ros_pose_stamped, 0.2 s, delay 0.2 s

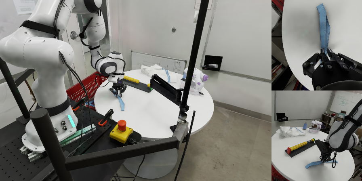R 492 62 13, 1 1 -100, 84 -54 0, 19. Camera -259 -560 687, 71 45 -54, 53 -85 0
pose: {position: {x: 0.4923, y: 0.0616, z: 0.0131}, orientation: {x: -0.876, y: -0.482, z: -0.004, w: 0.002}}
gripper: {position: 0.0190}

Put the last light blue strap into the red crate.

pose: {position: {x: 0.4881, y: 0.0601, z: 0.0180}, orientation: {x: -0.874, y: -0.486, z: 0.000, w: -0.001}}
gripper: {position: 0.0000}
